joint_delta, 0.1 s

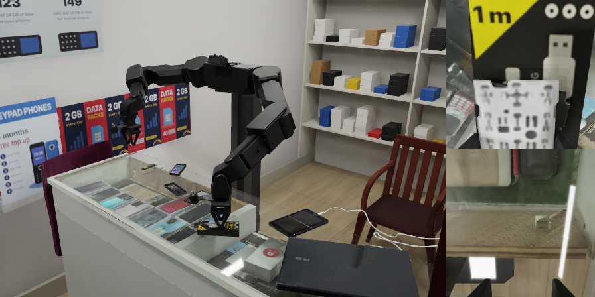R joints -64 70 86 -118 -87 -47 70, 440 -350 101, 0 0 -100, 1 -100 0, 35. L joints 76 -42 -101 43 73 -46 -57, 646 400 41, 1 -1 -100, -78 -62 0, 42. Torso joints 0. Base. Camera 1605 1243 772, -71 -62 -34, -66 75 0

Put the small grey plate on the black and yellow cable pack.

R500500500500500500500501 L495500498498498498500458 B500500500
